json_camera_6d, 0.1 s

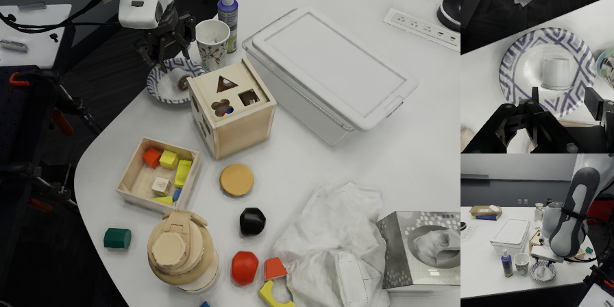R -131 -216 694, 8 42 90, 80 -57 20, 59. Camera 612, 0 -46 -89
{"arm": {"position": [-0.131, -0.216, 0.694], "rotation": [-0.595, -0.708, 0.381, 0.800, -0.566, 0.197], "gripper": 0.059}}

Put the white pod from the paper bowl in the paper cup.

{"arm": {"position": [-0.135, -0.215, 0.703], "rotation": [-0.550, -0.741, 0.386, 0.832, -0.524, 0.179], "gripper": 0.059}}
